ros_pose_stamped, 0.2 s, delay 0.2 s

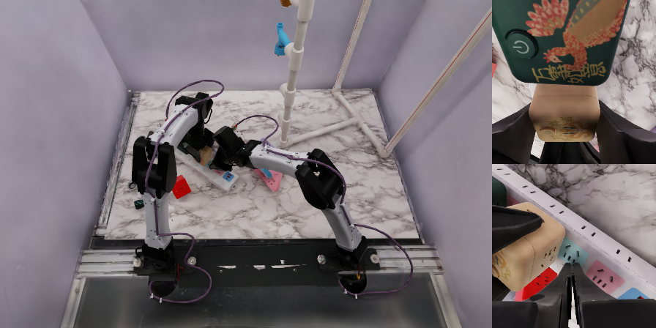R 342 155 59, 43 49 -76, -16 -78 -60, 0. L 378 196 84, 4 17 -98, 82 -56 -6, 58. Camera -168 40 952, 50 -1 -87, -1 -100 0
right_pose: {position: {x: 0.3424, y: 0.1551, z: 0.0586}, orientation: {x: -0.926, y: 0.145, z: -0.183, w: 0.295}}
right_gripper: {position: 0.0000}
left_pose: {position: {x: 0.3776, y: 0.1955, z: 0.0838}, orientation: {x: -0.882, y: -0.463, z: -0.059, w: 0.068}}
left_gripper: {position: 0.0578}

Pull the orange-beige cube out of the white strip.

right_pose: {position: {x: 0.3323, y: 0.1423, z: 0.0379}, orientation: {x: -0.937, y: 0.143, z: -0.169, w: 0.269}}
left_pose: {position: {x: 0.3729, y: 0.1897, z: 0.1165}, orientation: {x: -0.883, y: -0.461, z: -0.071, w: 0.052}}
left_gripper: {position: 0.0165}
